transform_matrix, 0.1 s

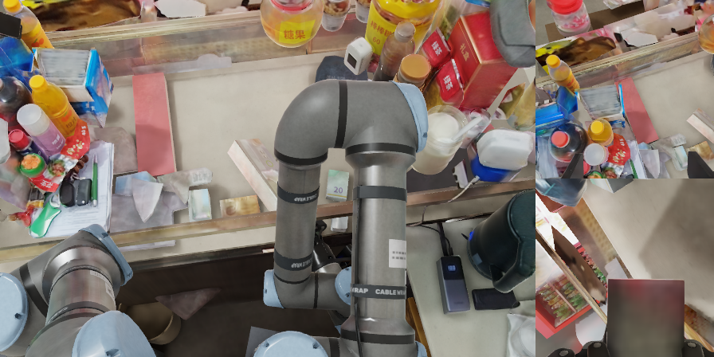R 389 -190 76, 80 58 -16, -43 37 -82, 45. L 379 290 675, 48 -3 -88, -1 -100 2, 87. Camera -52 -211 1303, 39 7 -92, 19 -98 0
right matrix: 0.415 -0.431 0.801 0.389 -0.731 0.366 0.575 -0.190 -0.541 -0.825 -0.163 0.076; gripper: 0.045
left matrix: 0.876 -0.011 0.482 0.379 0.002 -1.000 -0.026 0.290 0.483 0.023 -0.876 0.675; gripper: 0.087

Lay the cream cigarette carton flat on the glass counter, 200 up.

right matrix: 0.504 -0.356 0.787 0.383 -0.760 0.251 0.600 -0.195 -0.411 -0.900 -0.145 0.080; gripper: 0.005
